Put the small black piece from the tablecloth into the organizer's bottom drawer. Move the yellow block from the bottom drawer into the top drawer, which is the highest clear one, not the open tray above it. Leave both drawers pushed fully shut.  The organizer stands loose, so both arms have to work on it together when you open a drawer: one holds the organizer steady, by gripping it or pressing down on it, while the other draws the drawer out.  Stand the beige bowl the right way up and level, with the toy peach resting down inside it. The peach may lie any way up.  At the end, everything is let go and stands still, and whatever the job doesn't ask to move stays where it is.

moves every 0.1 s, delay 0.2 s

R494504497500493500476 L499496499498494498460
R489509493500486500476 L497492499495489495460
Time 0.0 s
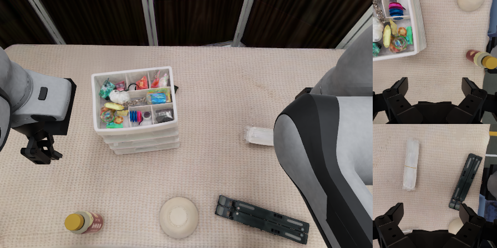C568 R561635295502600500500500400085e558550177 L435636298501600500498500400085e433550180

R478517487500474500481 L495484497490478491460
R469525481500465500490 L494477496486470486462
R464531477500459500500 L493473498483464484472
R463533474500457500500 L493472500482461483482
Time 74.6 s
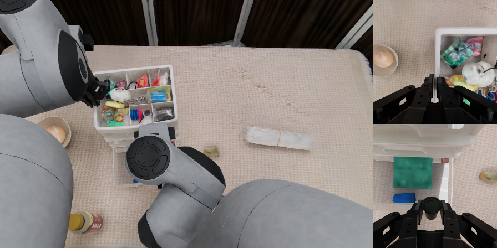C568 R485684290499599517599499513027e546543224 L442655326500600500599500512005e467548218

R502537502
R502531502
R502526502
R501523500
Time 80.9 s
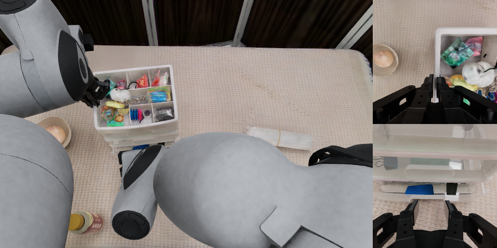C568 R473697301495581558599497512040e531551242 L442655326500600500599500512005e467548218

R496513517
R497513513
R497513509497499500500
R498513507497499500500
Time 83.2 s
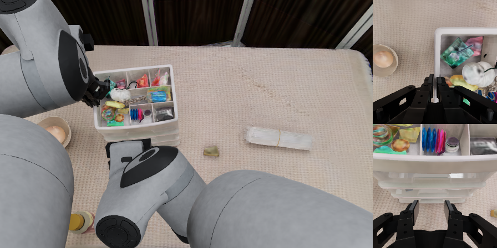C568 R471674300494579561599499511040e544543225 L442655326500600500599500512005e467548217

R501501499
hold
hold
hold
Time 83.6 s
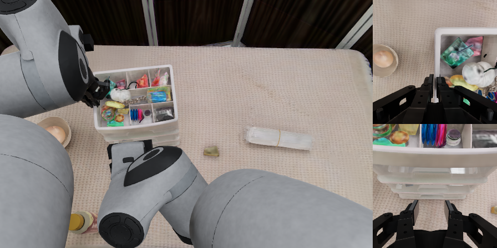C568 R472675299493581558599500512040e544543225 L442655326500600500599500512005e467548217

hold
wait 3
R500499509500500500490
R499499518500499500490
R498499523500499500493
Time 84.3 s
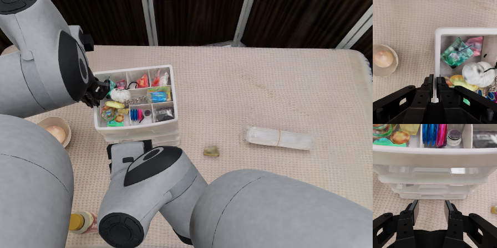C568 R471675299493581558599500512038e544543225 L442655326500600500599500512005e467548217

R496500526
R494502526
R493505524
R492507523
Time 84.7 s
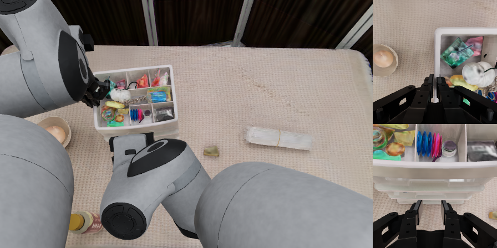C568 R473673303493581559599500512030e545543226 L442655326500600500599500512005e467548217

R491508522
R492508518
R492508514
R493508510
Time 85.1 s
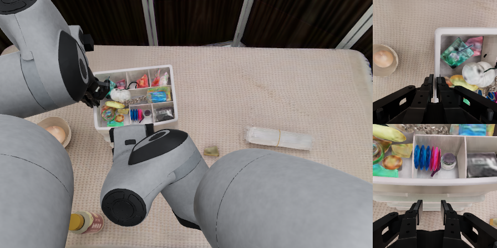C568 R472673308493581559599500512030e544544228 L442655326500600500599500512005e467548217

R494507508
R494507507
R494506507
R495506507
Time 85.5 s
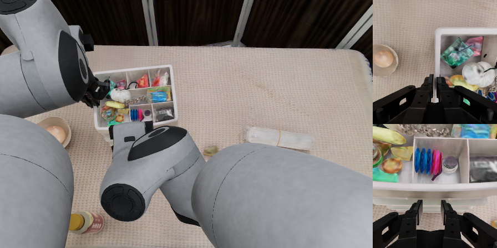C568 R472673309493581558599500512030e543544230 L442655326500600500599500512005e467548217

R496505505
R497503503
R498500502
R498498502
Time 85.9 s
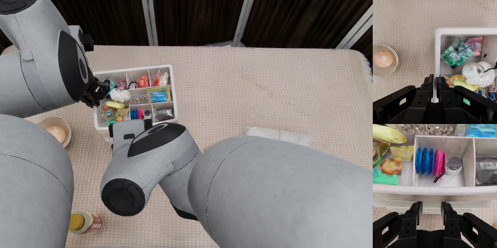C568 R471675310492581557599500513030e542545232 L442655326500600500599500512005e467548218

R499498502
R499498502
R499498502501501500528
R499498502501501500528
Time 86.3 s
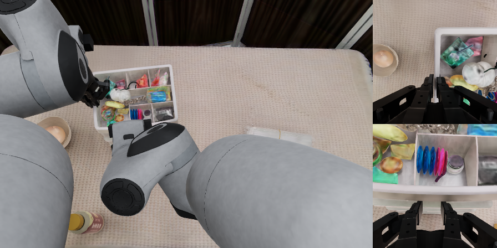C568 R471675310492582557599500514030e541545232 L442655326500600500599500512005e467548218

R500498502501501500524
R500497502501501500516
R502497503501501500507 L502501499
R501495501 L502501499
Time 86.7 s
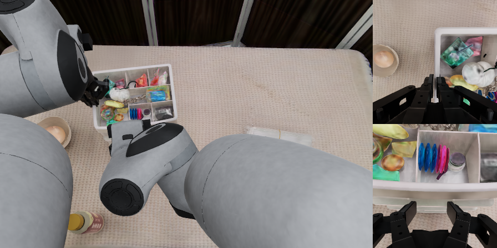C568 R470676310492582557599500514052e541545232 L441655327500600501599500513005e467548218

R501494501 L502501499
R501494501 L502501499
R501494501 L502501499
R501494501 L502501499
R501494501 L502501499
R501494501 L502501499
R502495493 L502501499
R503496484 L502501499
R505497470 L502501499
R507498455 L502501499
R509499440 L502501499
R510500430 L502501499
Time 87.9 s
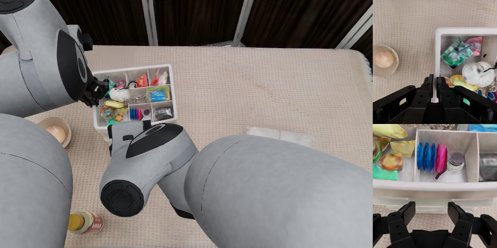C568 R470675309492581558599500513053e541545231 L441655327500600501599500513005e467548218

R510500433 L502501499
R510500440 L502500500
R508499456 L502500500
R507499470 L502500500
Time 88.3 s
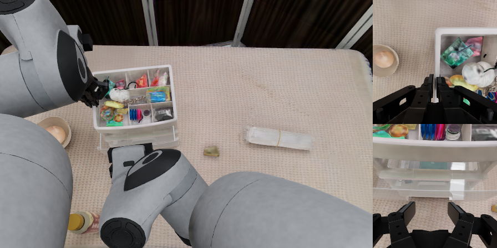C568 R472676296492581558599500513054e544543225 L441655326500600500599500512005e467548218

R505500480
R505500485
R504500486
R504500486
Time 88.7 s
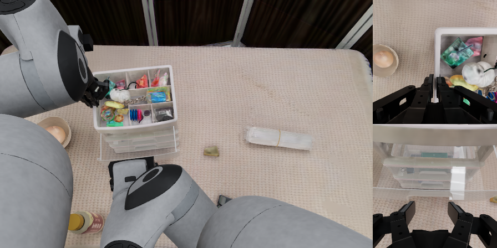C568 R473676290492581558599500513053e547542221 L442655326500600500599500512005e467548218

R504500487
R503499491
R503499495
R502500499
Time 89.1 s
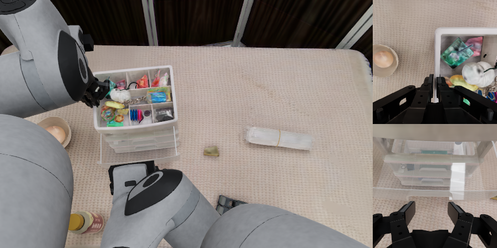C568 R473676287492581558599500513053e547542220 L442655326500600500599500512005e467548218

R502500502
R501500503
R501500503
R501500503
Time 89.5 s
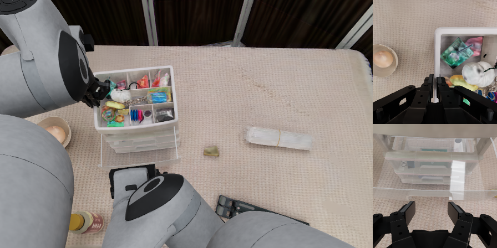C568 R474676286492581558599500513053e548542218 L442655326500600500599500512005e467548217

R501500503
R500500503
R500500503
R500500502
R500500502
R500500502
R500500502
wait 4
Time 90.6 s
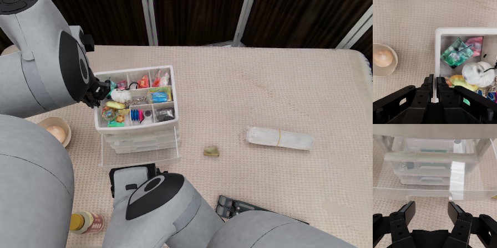C568 R474675286493581558599500513053e548542218 L442655326500600500599500512005e467549217

R499500501500500500492
R499500501500500500492
R499500501500500500493
hold
R502503499
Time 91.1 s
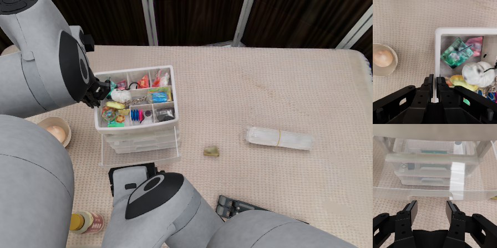C568 R473675287492581558599499514045e548542219 L442655326500600500599500512005e467549217

R502503498
R502503498
R502503498
R502503498
R502503498
R503503488
R504502477498501500500
R506500468497501500500
R507497463497500500500
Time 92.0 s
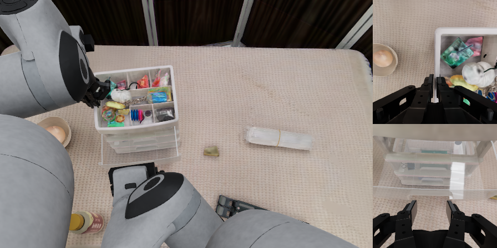C568 R474675287493581558599499514046e548542219 L442655326500600500599500512005e467548217

R518492472497499496500
R529490483496499493500
R548489496494500489500
R562489504492501485500
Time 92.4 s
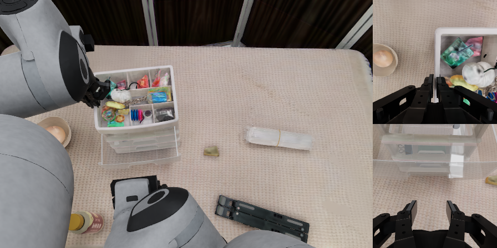C568 R476678278496585553599498511046e550542215 L442655326500600500599500512005e467548218

R572489508490501483500
R576489508488501482500
R575491509487500483500
R572493509487500484500
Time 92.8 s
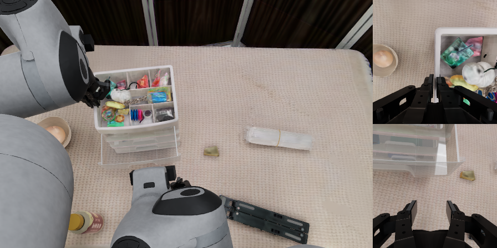C568 R494677280511589544598483509046e558541210 L442655326500600500599500512005e467548218

R562500515486499490500
R554506520486498494500
R539514527487498502500
R527520532488498507500
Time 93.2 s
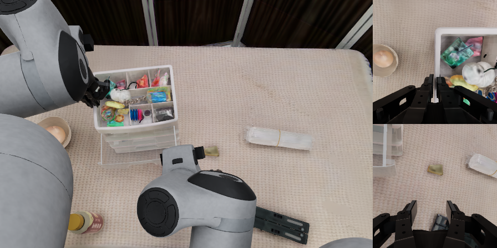C568 R514676285525592531595470510046e565542208 L442655326500600500599500512005e467548218

R511525534490497511500
R502527537491497513500
R496525534493497512500
R494522532495497510500
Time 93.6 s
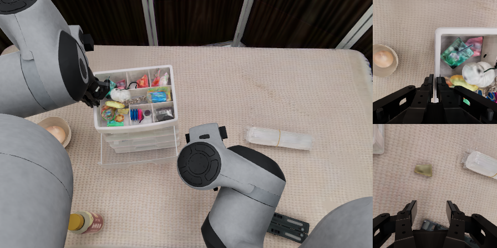C568 R524681292519596519597478514046e565542214 L442655326500600500599500512005e467548218

R493519529497497509500
R491517526497497509500
R491514523498497507500
R491511520499497506500
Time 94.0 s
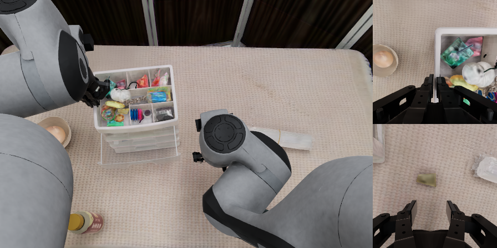C568 R525687299507599513598491515046e559542224 L442655327500600500599500512005e467548218

R492509519500497505500
R492508517500497505500
R493505514501497503500
R494503511501497501500
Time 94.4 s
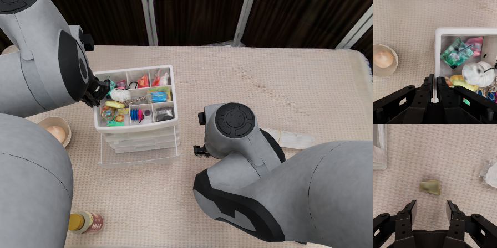C568 R524691303500600509599498516046e554543230 L442655327500600500599500512005e467548218

R495501509502497500500
R495500508502497500500
R495499507
R495499507
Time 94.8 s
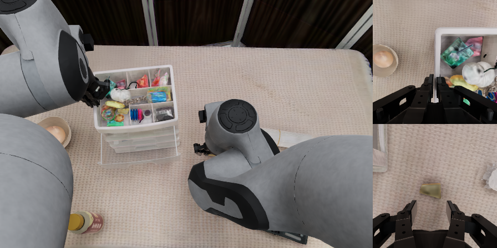C568 R523692305499600509599499516046e552544232 L442655327500600500599500512005e467548218

R496499506
R497500504
R499501502
hold
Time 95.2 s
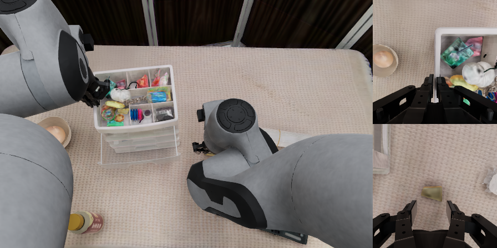C568 R522692306499599510598499518046e551544232 L442655327500600500599500512005e467548218

hold
hold
hold
hold
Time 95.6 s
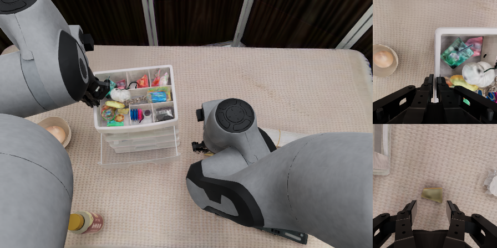C568 R522692307499599510598499519046e550544233 L442655327500600500599500512005e467548218

R500510500500500501516
R499521501500499501516
R500530501500499500512
R499537500
R499536501
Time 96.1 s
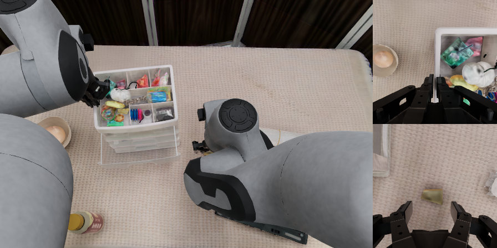C568 R522694307497599511598501518060e548545235 L442655327500600500599500512005e467548218

R500533503
R500528505
R500524506
R499516505
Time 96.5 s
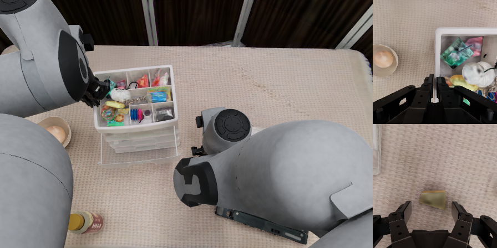C568 R522703306498599511598500519062e540548241 L442655327500600500599500512005e467548218

R498509504
R498504503
R497501502
R497500501
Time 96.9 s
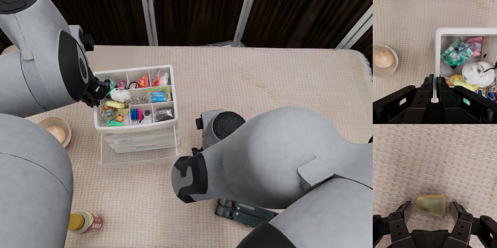C568 R523708307499599511598499519062e537552248 L442655327500600500599500512005e467548218

R497500501
hold
hold
hold
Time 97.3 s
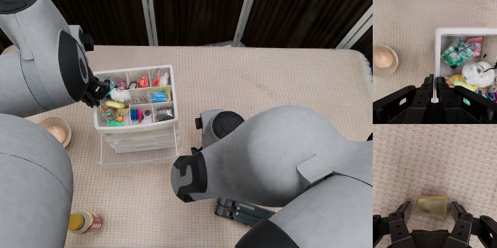C568 R522709308498599511598500519062e537552248 L442655327500600500599500512005e467548218

hold
hold
hold
R500500499500499500460
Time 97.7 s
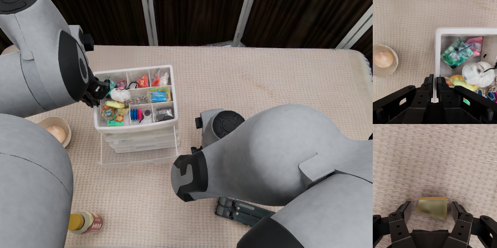C568 R522709308498599511598500519062e537552248 L442655327500600500599500512005e467548218

R500500499500499500460
R500500499500500500460
R501501499499500500460
R500502498499500499460
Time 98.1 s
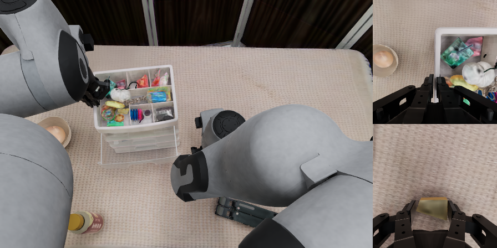C568 R522708308498599511598500520045e538552248 L442655327500600500599500512005e467548218

R500502498499500499460
R500502498499500499460
R500502498
R500502498
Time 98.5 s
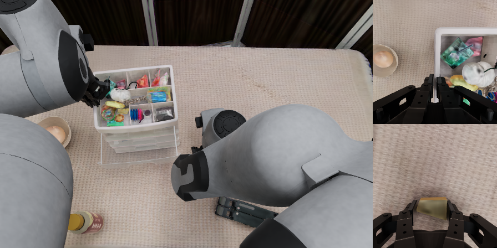C568 R522708308498599511598500520042e538552248 L442655327500600500599500512005e467548218

R500502498
R500502498
R500488497
R500475497
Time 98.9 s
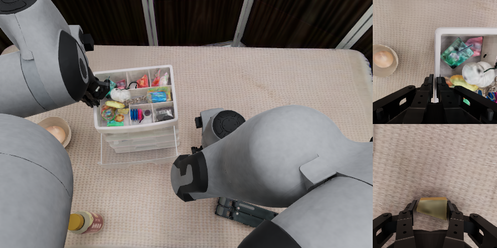C568 R522708308498599511598500520042e537552247 L442655327500600500599500512005e467548218

R500447496499502500490
R498421496499504502490
R496401492499505504490e601465417
R496390486499506506490e615473410
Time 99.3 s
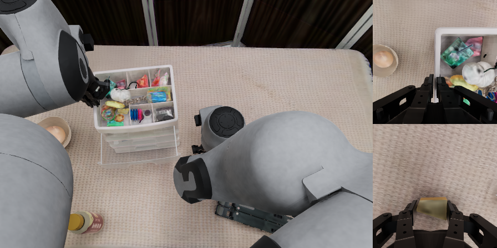C568 R523704310502599511598496521042e539550242 L442655327500600500599500512005e467548218

R492390483500506506490
R489394483501505505490
R474412482502504504490
R460429482503503502490
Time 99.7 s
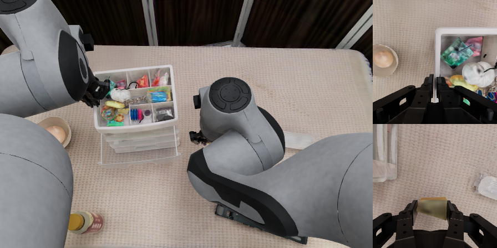C568 R520677309501600509599497517042e561542224 L442655327500600500599500512005e467548218

R442454480503503501490
R427472479502502500490
R420485480
R420491482501502499490
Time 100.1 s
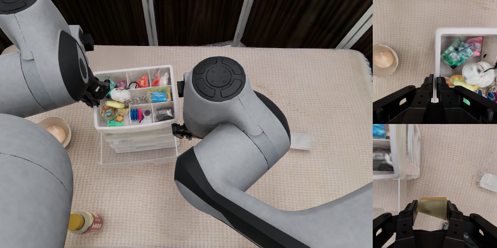C568 R507657305498599512599500515042e572542213 L442655327500600500599500512005e467548218

R433497489
R446502495
R466515501
R481526506
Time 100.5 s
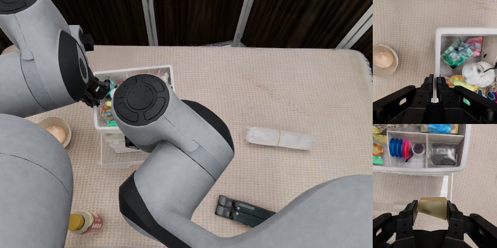C568 R484655298498599514599500515042e564542217 L442655327500600500599500512005e467548218

R492530508
R496530507
R498527506501502502490
R499525505501502503490
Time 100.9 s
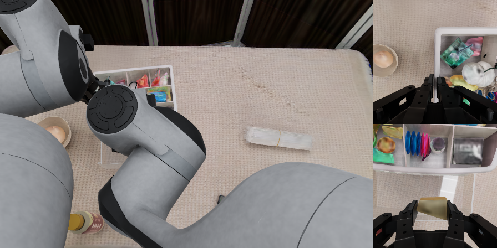C568 R477663298500599513599498515042e554542222 L442655326500600500599500512005e467548218

R500523504501502503490
R502521502500502503490
R502513501500502503490
R502505501501502503490
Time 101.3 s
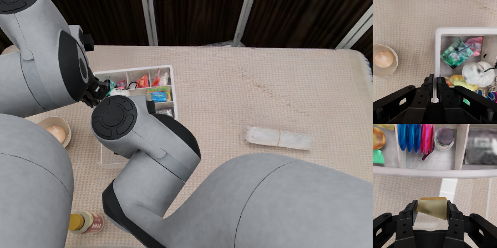C568 R476672299501599513599497515042e547543226 L442655326500600500599500512005e467548218

R502498501501502503490
R503497501501502503490
R503497501501502503490
R503497501501502503490
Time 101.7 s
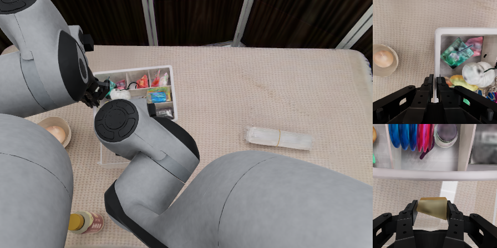C568 R476675299501599513599497515042e545544227 L442655326500600500599500512005e467548218

R503497500
R503497499
R503497498
R502497497
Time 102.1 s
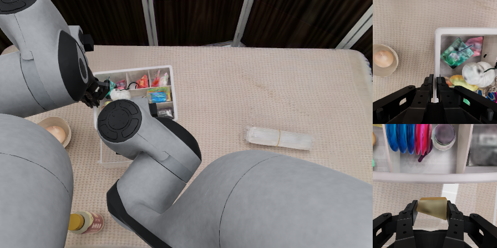C568 R476675300499599514599499513042e545544227 L442655326500600500599500512005e467548218

R501497497
R499497498
R498497498
R498498499
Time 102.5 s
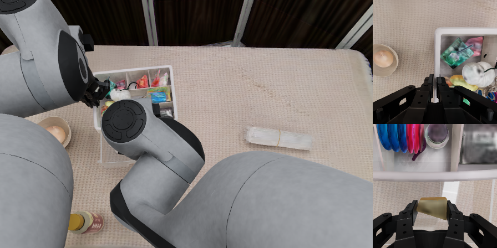C568 R477675300499599514599499512042e546543227 L442655326500600500599500512005e467548218

hold
hold
hold
hold
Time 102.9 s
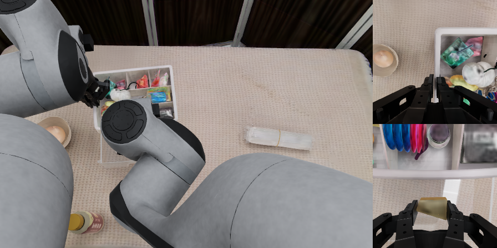C568 R477674300498599514599500513042e547543226 L442655326500600500599500512005e467548218

hold
R500501501499500500538
R500501501499500500538
R500501501500499499538
R500501501500498499529
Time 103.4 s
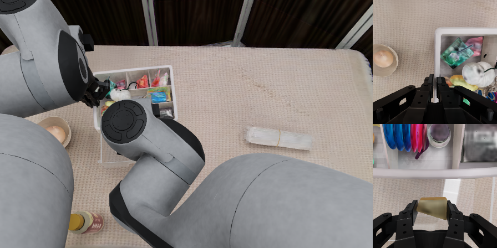C568 R477674299498599514599500512047e547543226 L442655326500600500599500512005e467548218

R500501501500498499519
R501501501500499499510
hold
hold
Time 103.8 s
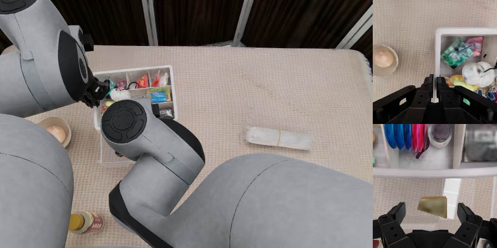C568 R477674299498599514599500513079e547543226 L442655326500600500599500512005e467549218

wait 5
R500486501501500499500
R500472500502500499500
R499460495504500498500
R499452489506501498500
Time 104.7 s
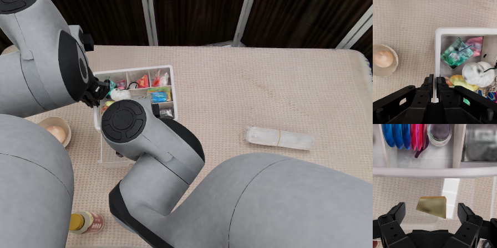C568 R477674299499599514599499514080e547543226 L442655326500600500599500512005e467549218

R500458470508501496500
R502468454510501495500
R502483444511501495500
R504495439512501495500
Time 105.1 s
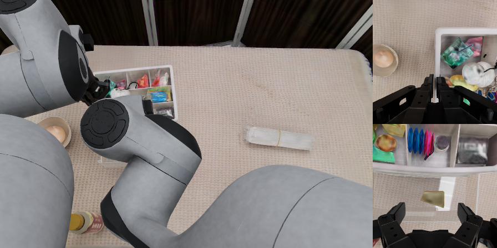C568 R476663297503598519599494515080e553542221 L442655326500600500599500512005e467549218

R504515451514501498500
R503529463516500501500
R501538478516500504500
R497543488514499507500
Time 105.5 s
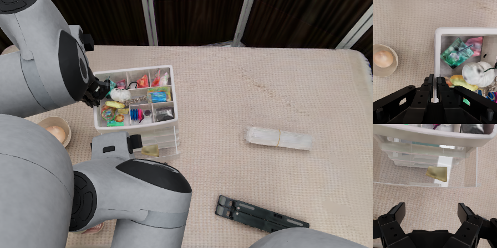C568 R476662282510594532598485514080e558541215 L442655326500600500599500512005e467549218

R495534505511500509500
R492525519508500509500
R490514533506500510500
R487507542506500510500
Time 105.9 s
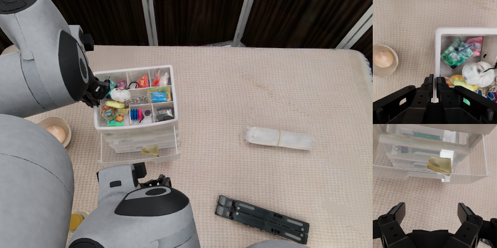C568 R476672280506588547598485514080e553541215 L442655326500600500599500512005e467549218

R484504548505500511500
R483504550505500511500
R484504547504500510500
R484505543504500509500
